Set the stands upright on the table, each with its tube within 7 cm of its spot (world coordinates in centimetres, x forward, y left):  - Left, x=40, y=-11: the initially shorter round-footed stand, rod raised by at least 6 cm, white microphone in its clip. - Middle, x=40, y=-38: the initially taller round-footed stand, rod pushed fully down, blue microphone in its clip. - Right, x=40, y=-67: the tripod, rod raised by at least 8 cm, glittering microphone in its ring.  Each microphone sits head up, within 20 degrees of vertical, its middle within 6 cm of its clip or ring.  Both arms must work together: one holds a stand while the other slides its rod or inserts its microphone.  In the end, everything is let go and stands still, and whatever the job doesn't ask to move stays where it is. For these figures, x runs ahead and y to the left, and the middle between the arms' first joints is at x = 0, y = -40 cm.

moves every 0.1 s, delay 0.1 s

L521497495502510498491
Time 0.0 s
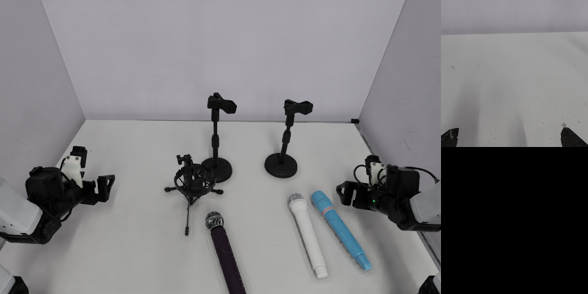C540 R597661391489559580402481500096 L411648394518535592598496482096

L542494490505520497490
L559492486507529495486
L571489483509536494491
L572485484511538494488
L571481484513539494493
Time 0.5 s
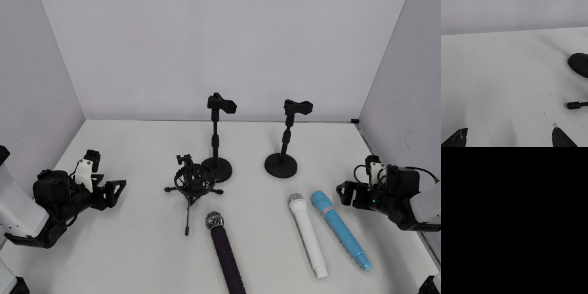C540 R597661391489559580402481500096 L425649391540533586592491461078

L571479485515539493490
L571476487516540492494
L570476486516540492494
L569476483516540492500
L568478481516540492500
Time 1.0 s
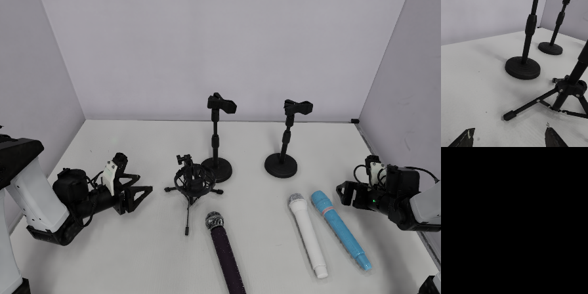C540 R597661391489559580402481500096 L449647387575521563566490426067

L567481478515540492500
L547486482511529494500
L527488485508519496500
L511490489506510498500
L506492493505506499500
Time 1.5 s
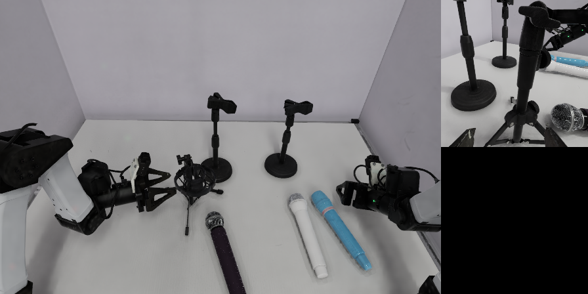C540 R597661391489559580402481500096 L466643383593509536537494407066

L505493496504505499500
L505493497504504499500
L505494498504503499500
L504495499503502499500
L503497499
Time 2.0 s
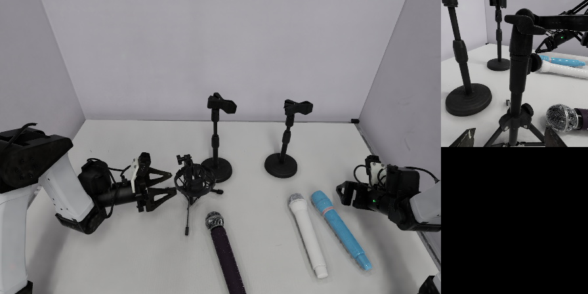C540 R597661391489559580402481500096 L468642381594507532533497406066

hold
hold
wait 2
L510501503
L518502506
L523503508500500501500
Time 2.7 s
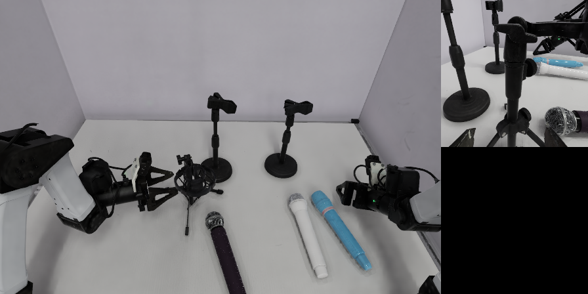C540 R597661391489559580402481500096 L470641381595506530530499405066

L515507508498498501500
L509510508496497502500
L507511508495496502500
L509510508496497502500
L509509508496497502500
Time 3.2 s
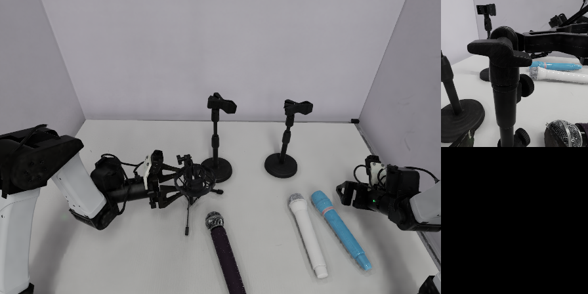C540 R597661391489559580402481500096 L477640382596504528528501404066

L508510508496497502500
L506510508495496502500
L507510508495497502500
L505510507495497502500
L503510506496497502500
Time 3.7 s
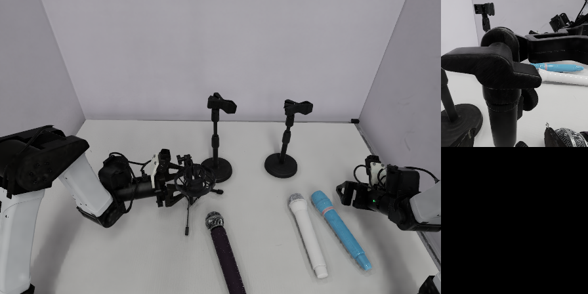C540 R597661391489559580402481500096 L481640383596505527527501404066

L500510505496496502500
L499510504496496502500
L498509504496497502500
L498509504496497502500
L498508503496498502500
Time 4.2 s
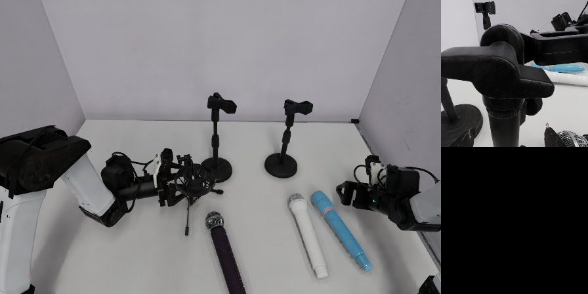C540 R597661391489559580402481500096 L481640384596505528528501404066

L498506503497498501500
L499503501
L499502501
hold
hold
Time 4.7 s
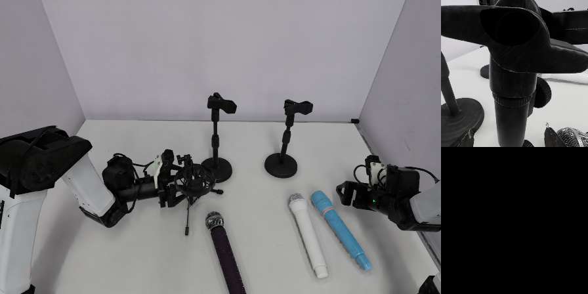C540 R597661391489559580402481500096 L481643385595508530530498405066

hold
hold
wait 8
L499499500500500500460
L499499500500500500460
L499499500500500500460
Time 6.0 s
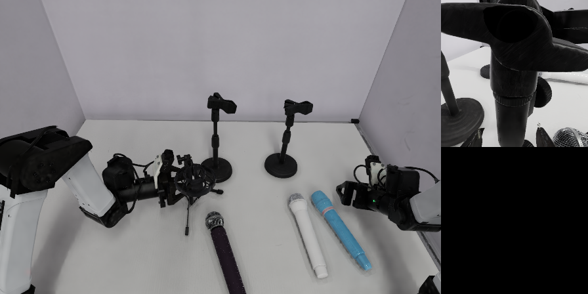C540 R597661391489559580402481500096 L481643385595507530530498405039

L500499500500500500473
L500499500500500500479
L500501499499500500487
L500501499499500500487
L500501499499500500487
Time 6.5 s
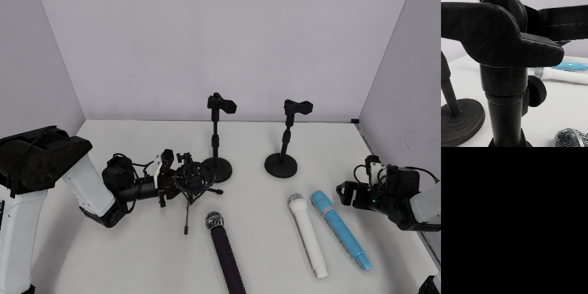C540 R597661391489559580402481500096 L481642385595507530531499405013

L499486500
L499471500
L488463505
L477457509
L475459510504500498490
R489491501501503499494 L469465513504500498490
R477482502502506499494 L469470511505501498490
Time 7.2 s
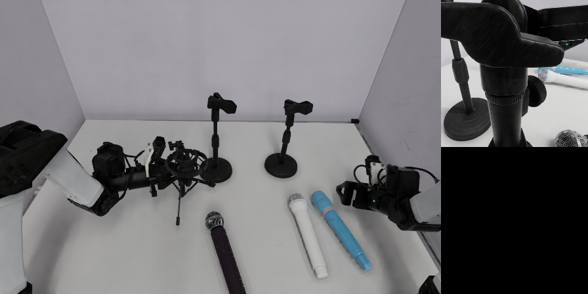C540 R597661391489559580402481501095 L474635389594510533534495406013

R468474504503509499500 L466470512505502498490
R475474505504508499500 L474469509507502498490
R481475507504512499495 L475467513508500498490
R481475509504513498495 L476467517510498498490
R473470511505514498500 L472466522510495499490
